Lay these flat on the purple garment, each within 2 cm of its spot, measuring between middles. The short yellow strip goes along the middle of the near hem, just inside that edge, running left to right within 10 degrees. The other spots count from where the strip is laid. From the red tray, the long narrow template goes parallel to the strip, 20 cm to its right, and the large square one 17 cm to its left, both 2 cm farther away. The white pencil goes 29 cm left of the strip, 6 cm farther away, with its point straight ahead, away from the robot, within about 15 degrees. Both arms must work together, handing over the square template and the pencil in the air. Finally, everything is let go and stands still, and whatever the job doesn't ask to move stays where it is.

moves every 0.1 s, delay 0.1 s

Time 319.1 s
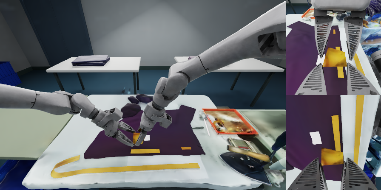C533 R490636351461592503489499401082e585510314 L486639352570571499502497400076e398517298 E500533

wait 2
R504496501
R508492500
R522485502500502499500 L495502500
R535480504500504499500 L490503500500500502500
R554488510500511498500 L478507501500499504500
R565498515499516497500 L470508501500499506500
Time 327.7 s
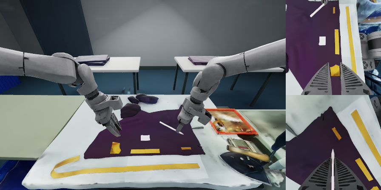C533 R544638366482598511448499415007e607516304 L468624350532595500505498400031e399497291 E500533

R435502476499479499494
R435501478499479499494
R434500481499479499494
R433499482499480500494
R442500484500483500494
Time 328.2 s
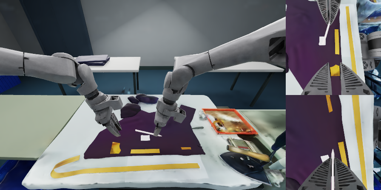C533 R511637356480598503482499402007e590516314 L468624350532595500505498400031e399497291 E500533

R452500486500485500494
R468500491500490500494
R478500494500494500494e484507504
R490500497e493506502
R499502498
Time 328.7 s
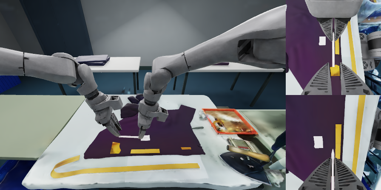C533 R492636351479598499501500400007e576517318 L468624350532595500505498400031e399497291 E500533

hold
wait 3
L501505500
L503509501
L505516500
L507521500
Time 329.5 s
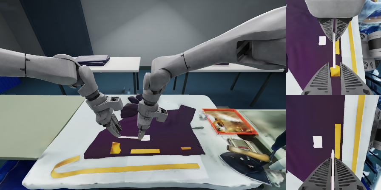C533 R492636351479598499501499400007e576518318 L468626350532595500506498400031e399498292 E500533

L507519500
L506516500
L506512501
L505510500
L504506501500500500470
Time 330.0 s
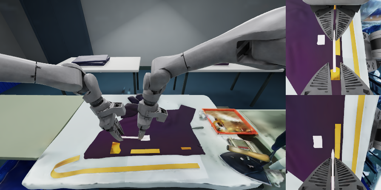C533 R492636351479598499501499400007e576518318 L470634350532595500506498400031e401501296 E500533

L503503501500500500470
L501501501500500500487
L500501501500500500494
L500500501500500500494
L500500501500500500494
L500500501
hold
L500500500
hold
R499500500500500500525
R499500500500500500525
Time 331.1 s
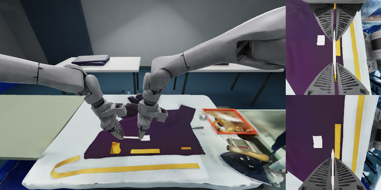C533 R492636351479598499501499400009e576518318 L471635350532595500506498400007e402501297 E500533

R500500500500500500520
hold
hold
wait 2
R501496500
R502492500
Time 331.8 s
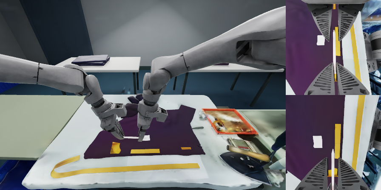C533 R492636351479598499501499400030e576517318 L471635350532595500506498400007e402501297 E500533

R505481500
R508472500
R518471500500501501521 L498502500500497500494
R527475499500501502521 L495503500500494500494
R533480498500502502512 L489504499501488500494
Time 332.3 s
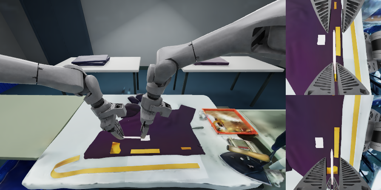C533 R497627350479598499501499400044e581511316 L471635350532595501508498400007e401502296 E500533

R536484498 L484505498501482501494
R534486498500502502500 L478507497502476501494
R531487498500502502500e534497483 L474508497502472502494
R522490499 L472510495502471502494
R515494499499501501500 L472511494502471502494e481520480
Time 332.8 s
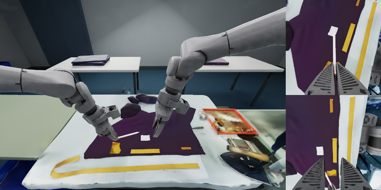C533 R513620349476597500499499400050e597507309 L461638351527595516545502411007e393505289 E500533

R507497500 L473512493502471501494e483520481
R503500500 L471515490501471501494
L472512494501470501494
L475510497502470501494
L475510497503470501494
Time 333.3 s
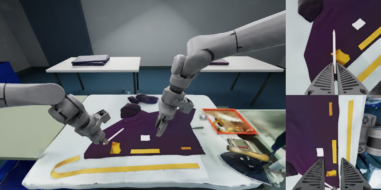C533 R515619348476597499498499400050e600507307 L446642349511595531584508446007e386513281 E500533

L475510497503470501494
L476510497502472501494
L478510497502474501494
L483513497502480500494
L487516497501486500494
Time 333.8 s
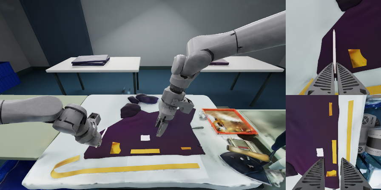C533 R516619348476597499498499400050e600507307 L434647348492593536599512491007e385518279 E500533

L490519498500493500494
L492522499500497500494
L493519500e506497511
L495515500e507494513
L498501514503499500494
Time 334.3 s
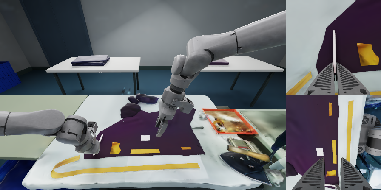C533 R516619348476597499498499400050e600507307 L430657344489594533599511500007e386521281 E500533

L499502509
L499503504
L499502502e503496506
L499501502e503496505
L499497507
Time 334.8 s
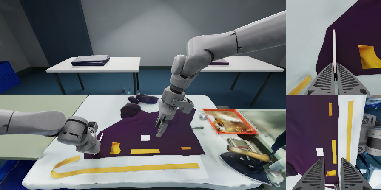C533 R516619348476597499498499400050e600507307 L430658345489593535599511501007e387520284 E500533

L499499505
hold
hold
hold
hold
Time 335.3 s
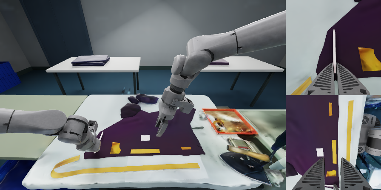C533 R516619348476597499498499400050e600507307 L429658347489593536599511501007e388519284 E500533

hold
hold
L500500500500500500521
L500500500500500500521
L500500500500500500518
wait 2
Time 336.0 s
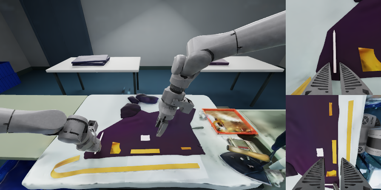C533 R516619348476597499498499400050e600507307 L429658347489593536599511502026e388519284 E500533

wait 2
L500496500
L500492500
L501483500500501500525
L502475501500502500525e500481494
L504469511500504500515e504474499
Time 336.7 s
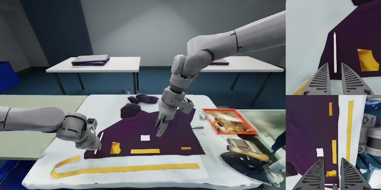C533 R516619348476597499498499400050e600507307 L429654346489593535599511502042e387517282 E500533

L507459529502507500500
L505465527501507501500
L503471521500506501500
L502480515500505501500
L501487510500503501500e510479506
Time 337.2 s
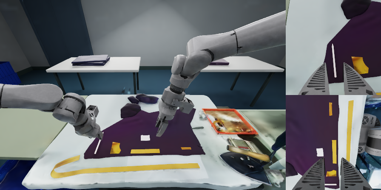C533 R516619348476597499498499400050e600507307 L432639355492593536599511493050e389506282 E500533

L501495504e509483506
L500493508
L500497504
L499500501
hold
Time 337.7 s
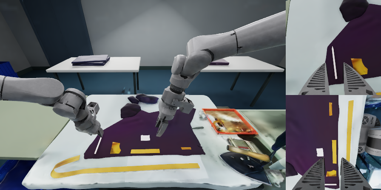C533 R516619348476597499498499400050e600507307 L432636357492593536599512491050e391502284 E500533

hold
hold
hold
hold
hold
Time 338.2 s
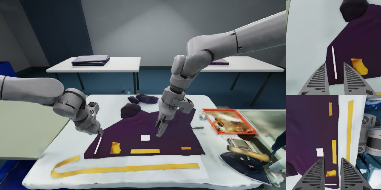C533 R516619348476597499498499400050e600507307 L432636357492593536599512491050e391502284 E500533

hold
hold
hold
hold
hold
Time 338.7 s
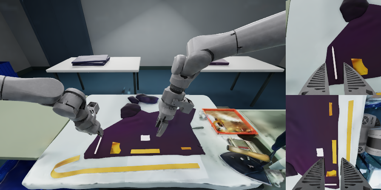C533 R516619348476597499498499400050e600507307 L432636357492593536599512491050e391502284 E500533

done
